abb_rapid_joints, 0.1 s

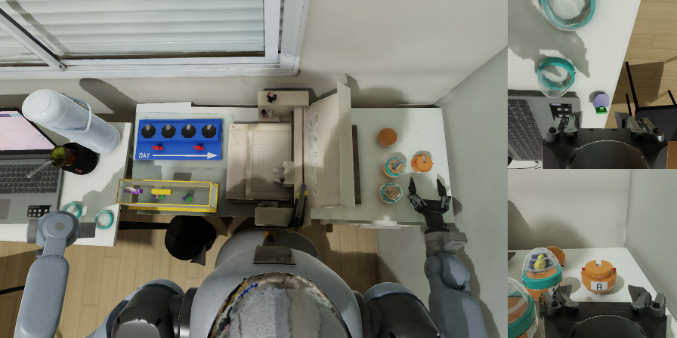R joints -117 56 56 103 45 14 -9, 330 -507 41, 95 -6 -31, -7 -100 -1, 82. L joints 127 -39 -83 -117 60 7 79, 142 701 84, -2 64 -77, -100 -5 -1, 48. Camera 145 9 1002, 22 5 -97, 1 -100 -5
T_ROB_R: MoveAbsJ [-116.9,55.7,55.9,103.4,45.4,13.8,-9.2], vmax, fine, tool0;
T_ROB_R: g_MoveTo 81.6;
T_ROB_L: MoveAbsJ [127.3,-38.6,-83.0,-116.8,60.5,6.6,79.3], vmax, fine, tool0;
T_ROB_L: g_MoveTo 47.7;

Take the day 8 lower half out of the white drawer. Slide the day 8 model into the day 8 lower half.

T_ROB_R: MoveAbsJ [-116.8,55.5,55.9,103.4,45.3,13.7,-9.2], vmax, fine, tool0;
T_ROB_R: g_MoveTo 81.4;
T_ROB_L: MoveAbsJ [126.4,-36.2,-80.5,-114.0,60.3,9.4,80.3], vmax, fine, tool0;
T_ROB_L: g_MoveTo 48.1;
